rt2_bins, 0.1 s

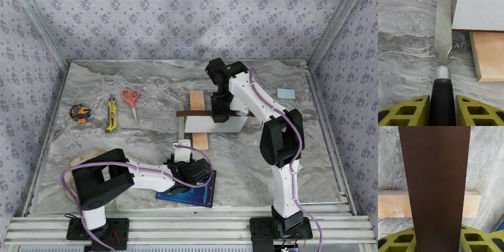R 375 -102 126, 0 11 -99, -100 -5 -1, 22. L 256 29 44, 80 3 -60, 2 -100 -2, 21. Camera -144 3 971, 49 0 -87, 0 -100 0

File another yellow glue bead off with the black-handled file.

0 128 128 128 128 128 128 255 128 134 129 128 128 129 255
